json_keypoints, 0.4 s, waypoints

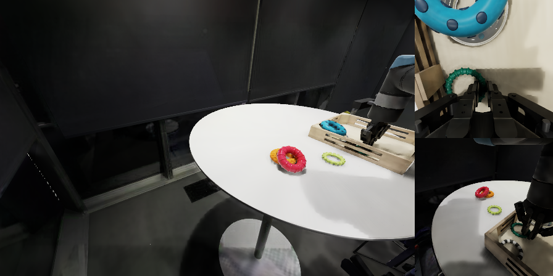R 435 -225 23, 0 0 -100, -13 -99 0, 12. Camera 278 551 364, 76 -43 -50, -50 -87 -2
{"arm": {"points": [435.5, -224.8, 143.0, 437.3, -208.7, 23.1, 433.1, -240.7, 23.0]}}

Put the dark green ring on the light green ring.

{"arm": {"points": [441.5, -199.8, 282.9, 441.6, -190.4, 162.8, 442.5, -210.4, 162.9]}}
